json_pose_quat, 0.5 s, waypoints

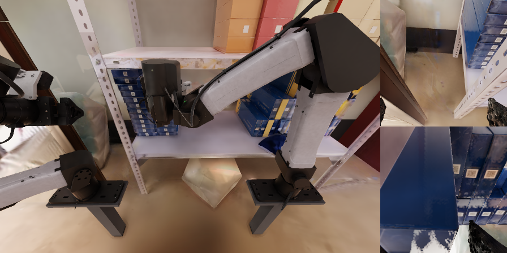R 205 117 286, 94 35 1, 1 -2 -100, 50. L 107 356 236, 85 0 -52, 2 -100 3, 93. Camera -236 -4 426, 82 -1 -57, -1 -100 0
{"right": {"position": [0.205, 0.117, 0.286], "rotation": [0.578, -0.583, 0.397, -0.411], "gripper": 0.050}, "left": {"position": [0.107, 0.356, 0.236], "rotation": [0.008, 0.872, 0.019, 0.488], "gripper": 0.093}}

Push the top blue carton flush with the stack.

{"right": {"position": [0.166, 0.105, 0.290], "rotation": [0.602, -0.579, 0.374, -0.403], "gripper": 0.049}, "left": {"position": [0.107, 0.357, 0.236], "gripper": 0.094}}
